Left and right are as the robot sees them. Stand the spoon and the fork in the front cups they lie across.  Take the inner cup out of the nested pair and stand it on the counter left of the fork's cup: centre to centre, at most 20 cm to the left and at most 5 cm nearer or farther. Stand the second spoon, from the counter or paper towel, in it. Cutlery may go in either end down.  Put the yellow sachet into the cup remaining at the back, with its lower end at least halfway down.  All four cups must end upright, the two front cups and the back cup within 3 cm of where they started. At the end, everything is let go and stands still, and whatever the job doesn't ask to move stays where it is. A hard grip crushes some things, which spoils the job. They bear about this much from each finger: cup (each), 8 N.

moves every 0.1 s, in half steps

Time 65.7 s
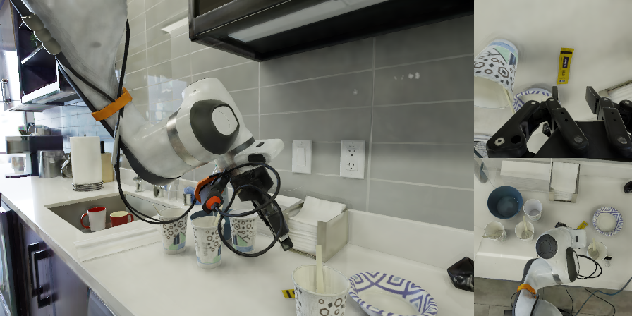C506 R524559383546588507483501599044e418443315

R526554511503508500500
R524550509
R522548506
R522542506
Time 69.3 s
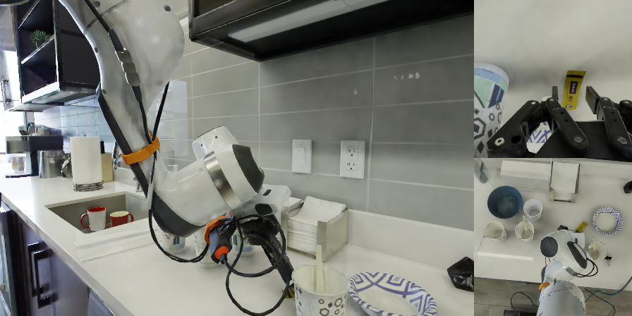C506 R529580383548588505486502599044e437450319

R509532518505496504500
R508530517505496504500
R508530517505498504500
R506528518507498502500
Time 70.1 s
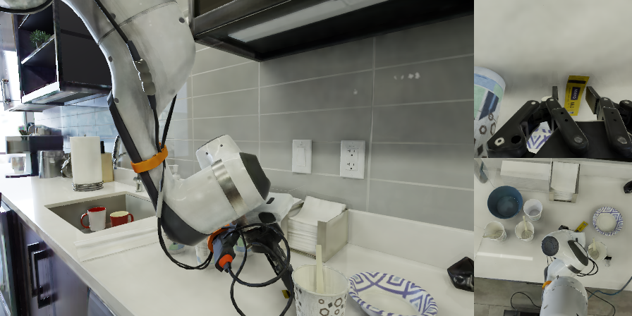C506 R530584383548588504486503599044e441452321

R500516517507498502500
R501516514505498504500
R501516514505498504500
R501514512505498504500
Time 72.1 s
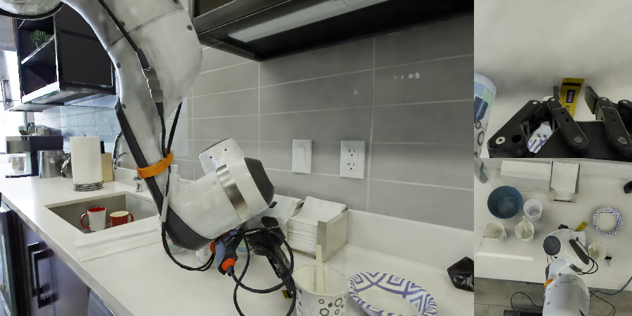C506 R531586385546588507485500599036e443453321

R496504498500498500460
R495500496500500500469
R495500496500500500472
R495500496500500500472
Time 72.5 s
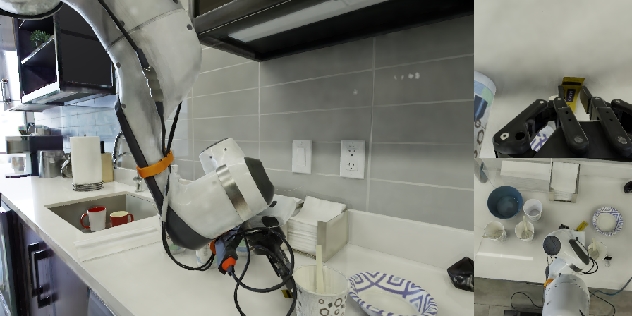C506 R531585386547588507485500599028e443453321

R495500496500500500472
R495500496
R496500495
R496500495
R496500495
R493466500500502503490
R489434506499502506490
R479406526499508516490
R476408525499508516490
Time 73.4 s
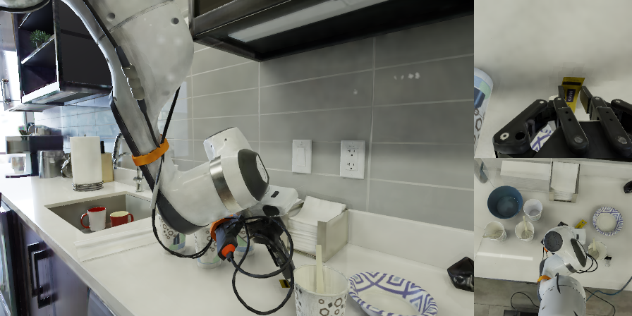C506 R530580389542590508488497599028e439451321

R461396539498512524490
R450390550499514533490
R445378563500516540490
R446368575501518544490
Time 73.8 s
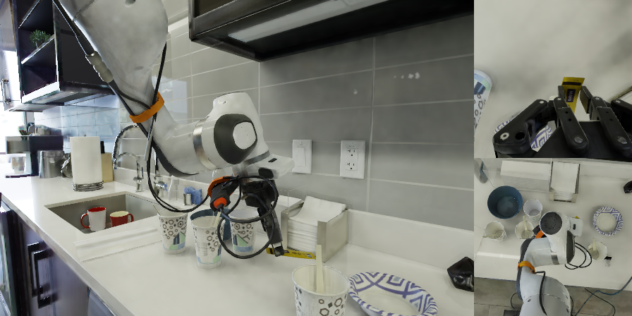C506 R523567395529595506496495600028e431448320

R449364583502518546490
R450368587504518549490
R449374593507518550490
R447392599507518552490
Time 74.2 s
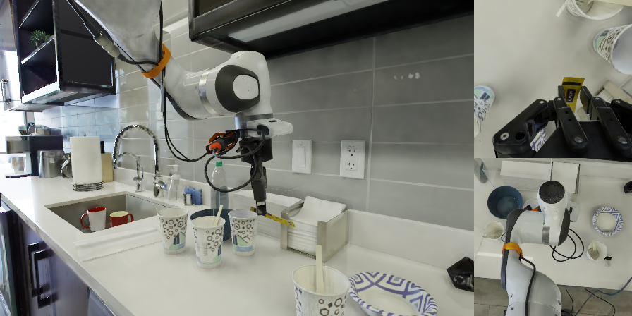C506 R513546407507600505509494599028e428447321

R446408605508518554490
R448436608508522554490
R451454609509522556490
R466472588508518544490
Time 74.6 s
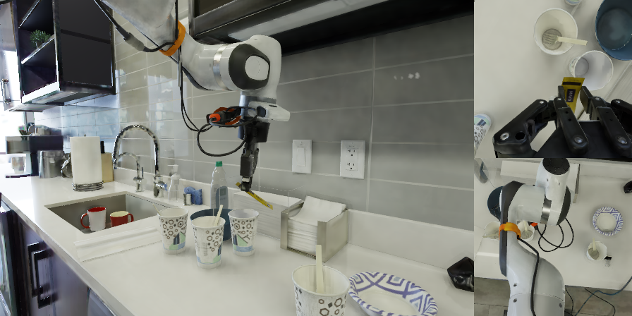C506 R505537418487599508519494598028e434450324

R469480583507516542490
R467482577505516541490
R465480573506516538490
R474478559504512529490
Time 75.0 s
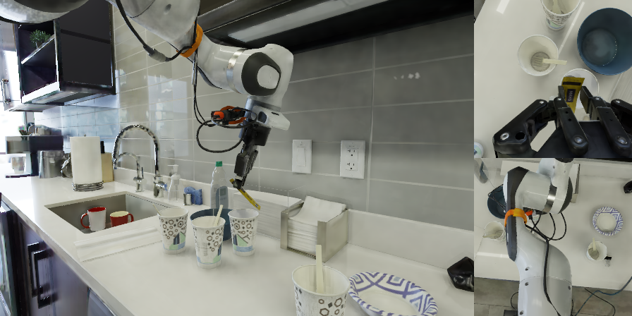C506 R500537428470595512528496596028e443456329

R478478551505510526490
R479476546503510525490
R479474543503510525490
R481474539504508522490
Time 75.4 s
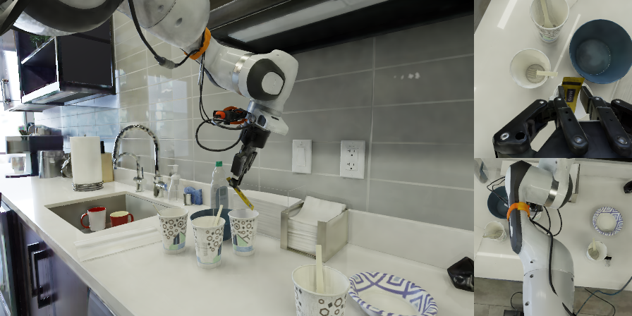C506 R498537433463592515532498595028e446459331

R482476536503508520490
R483476535503506518490
R484476532503506518490
R484474532503506518490
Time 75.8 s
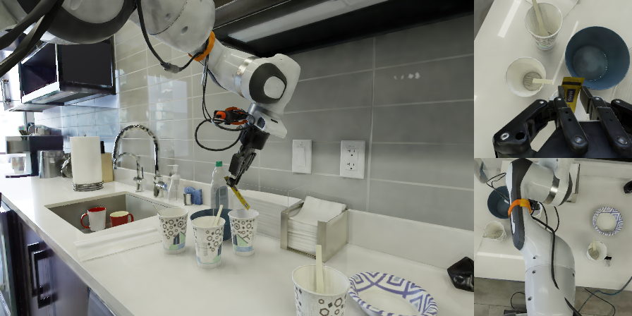C506 R496537436459590516534499594028e448461332

R486474528503506518490
R490474523502504513490
R493474518501504512490
R494474515503502510490
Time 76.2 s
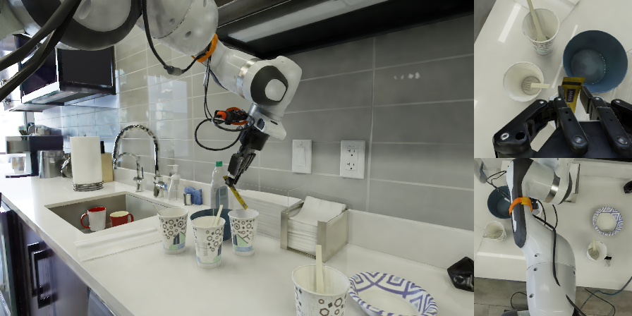C506 R495537437457589517535499593028e449462333

R494474512502502509490
R494474512502502509490
R497478510503502508490
R500484507502502506490
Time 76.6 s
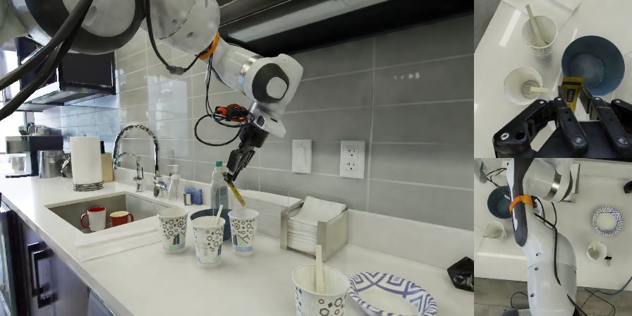C506 R494535439454587518536500593028e450463334

R502492503
hold
hold
hold
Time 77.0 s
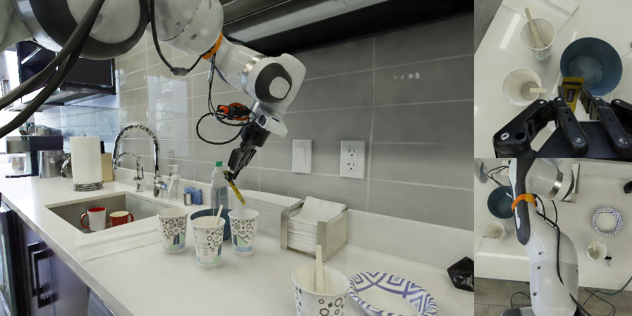C506 R495534439453586518537500593028e452464334

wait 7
R505530494503500508490
R511558492508500517490
R514562492507500520490
R520578493511498522490
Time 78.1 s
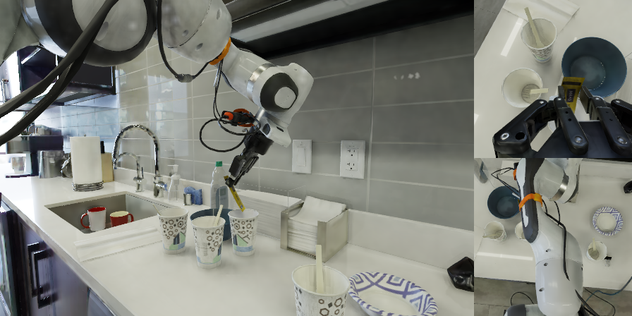C506 R495539438447582520538502592028e454466334

R522580496513496520490
R522574499512496519490
R517552502510496510490
R516542505509496508490
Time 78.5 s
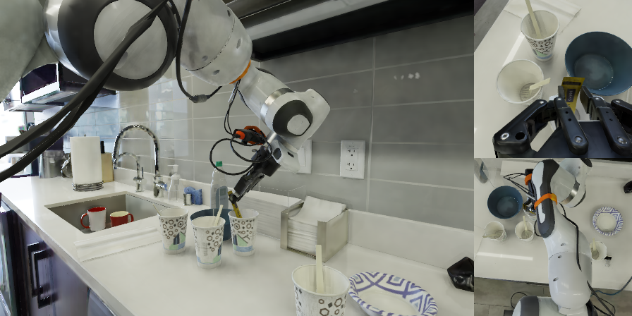C506 R497549436439576523538503593028e460472333

R516534508509496506490
R516532508509496506490
R515532506508496504490
R515530504506498505490
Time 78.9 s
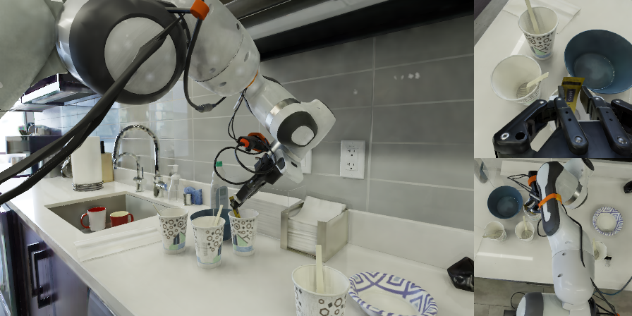C506 R498553436437573524538502593028e463475334

R514528502506498505490
R514526502507496502490
R514526502507496502490
R512522503507496502490
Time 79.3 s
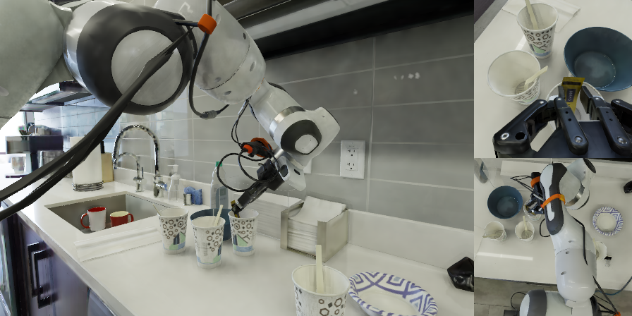C506 R499556436435571525538502593028e464477334

R511518502506496501514
R510512503506496501509
R508510501504496499509
R508506501
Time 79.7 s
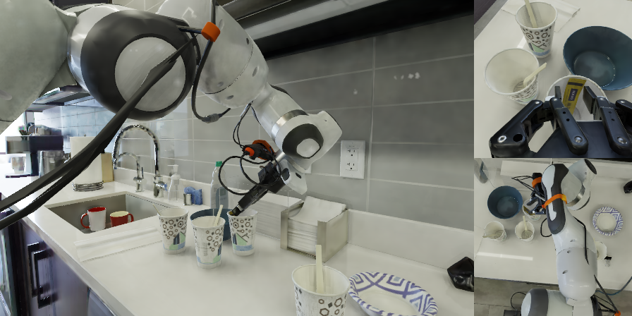C506 R499557436434571526538501593037e465478334

R508506501
R506506501
R502506503
R501506504
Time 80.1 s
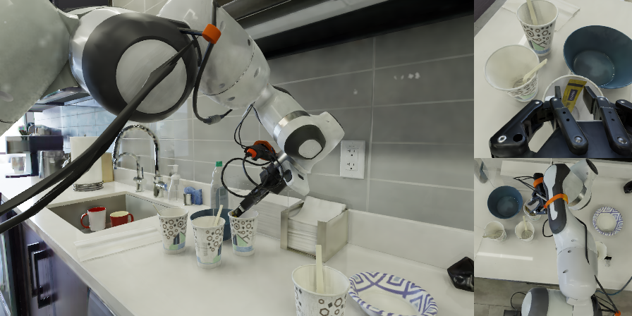C506 R500558436434570526537500593037e466479334

R498504504
hold
hold
hold
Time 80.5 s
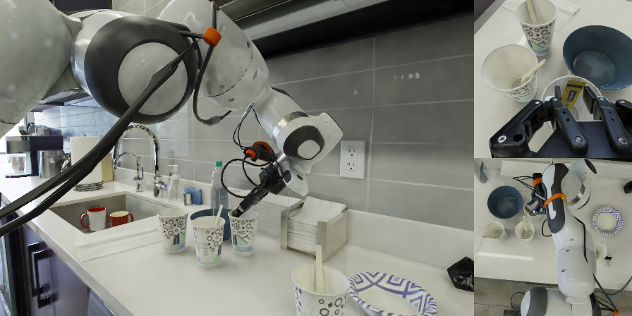C506 R500558437434571526536500593037e465479335

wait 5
R511456492494500485500
R522414486487500470500
R526388468481500457540
R525376449475502446540
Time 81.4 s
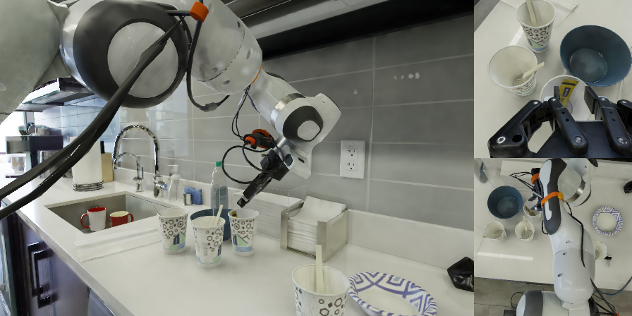C506 R504548436442578524536498593045e461474334

R518382434473502443540
R513396420471504444539
R504438432477504460529
R499476448484504475519
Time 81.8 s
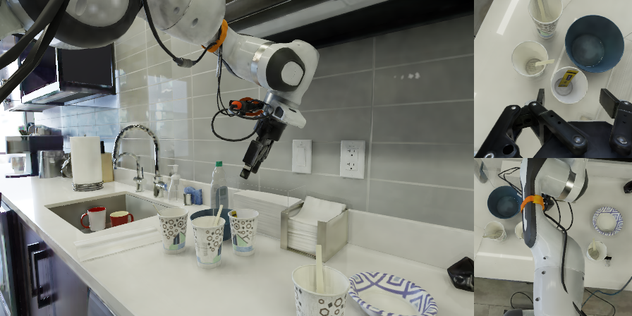C506 R506532430461590517535498594079e451462332

R499508466489504486510
R502524476491504492500
R504528485492504493500
R506522491494504492500
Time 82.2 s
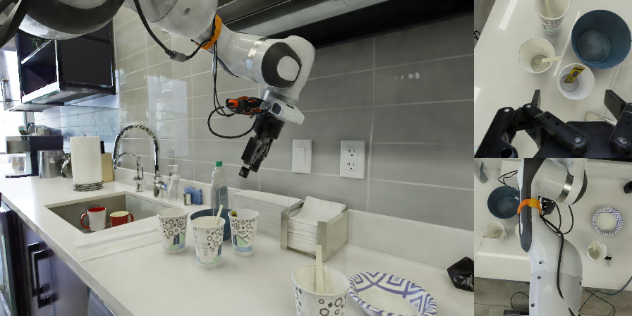C506 R506532426464592514535500594088e448459330

R502512496495504494500
R498502497498502494500
R496494498
R496492498
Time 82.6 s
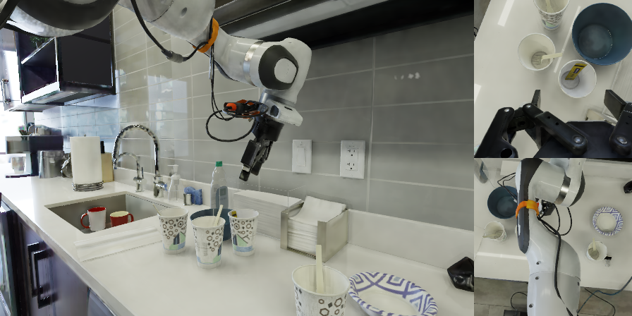C506 R506533426466593513536500593088e447459330

R499496498
hold
R501504502
R502504503
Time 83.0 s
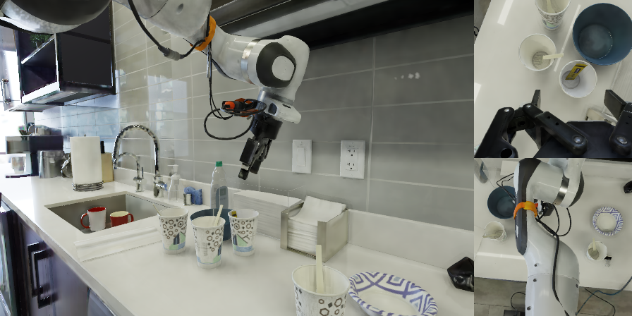C506 R506532425467594513536500593088e446458330

R502502503
R504502502
R504502502
R502502503
R502502503
R502502503
R502500503
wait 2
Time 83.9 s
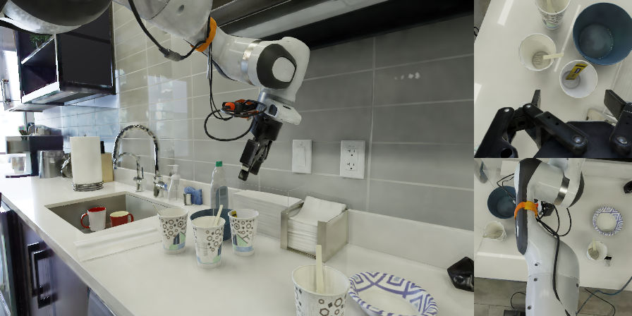C506 R506533425467594513536500593088e446458330

R502498503
R502496503
R502498503
hold
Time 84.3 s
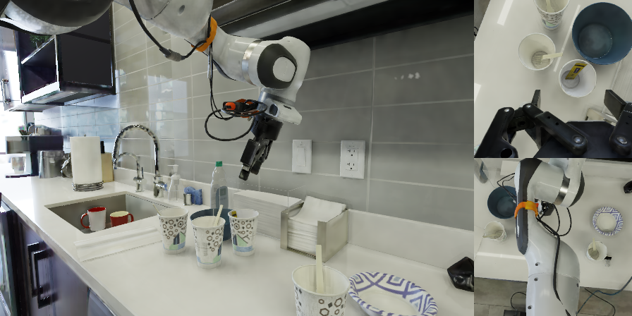C506 R506533426467594513536500593088e446458330

done
